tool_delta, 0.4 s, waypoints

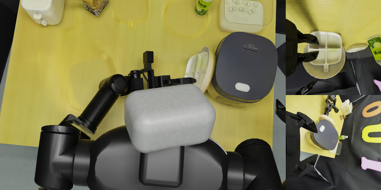R 502 986 159, -24 60 76, 95 0 30, 92. L 206 1192 248, 93 34 13, 35 -93 -8, 27. Camera 1268, 0 99 16, 100 0 0

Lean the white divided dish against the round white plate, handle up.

L500501463500500500501
